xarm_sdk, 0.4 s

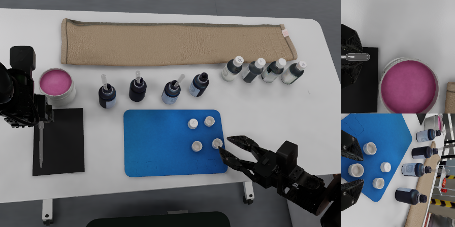R 371 -119 48, 65 55 -53, 64 -77 0, 36. L 462 389 21, 17 1 -98, 4 -100 0, 16. Camera 147 209 855, 36 -20 -91, -8 -98 18
right.set_servo_cartesian([371.2, -119.3, 48.4, -180.0, -58.1, 40.0])
right.set_gripper_position(325)
left.set_servo_cartesian([462.3, 388.9, 20.7, 179.9, -10.0, 2.5])
left.set_gripper_position(149)

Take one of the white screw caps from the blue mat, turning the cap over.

right.set_servo_cartesian([373.4, -118.4, 45.8, -180.0, -58.2, 40.0])
right.set_gripper_position(328)
left.set_servo_cartesian([461.6, 388.6, 22.6, 179.9, -10.0, 2.5])
left.set_gripper_position(163)
